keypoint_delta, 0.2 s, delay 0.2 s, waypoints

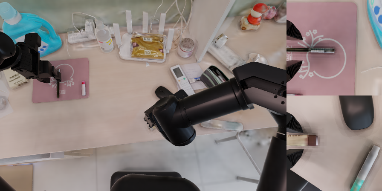R 52 826 146, 0 100 0, 60 0 -80, 32. L -410 790 340, -1 100 8, 99 0 12, 40. Camera 849, -1 95 32, 100 1 0

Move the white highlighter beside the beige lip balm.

R500474502504500508495500491 L499500500506501500497501500
